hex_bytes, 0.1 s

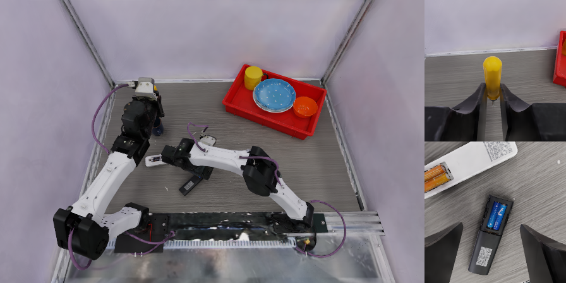R -66 896 380, 24 87 43, 88 -1 -48, 76. L -211 636 545, 6 7 100, 100 1 -6, 15. Camera 953, -2 87 49, 100 2 0

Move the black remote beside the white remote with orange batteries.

7E980A821800800800245800800800800800800FFF
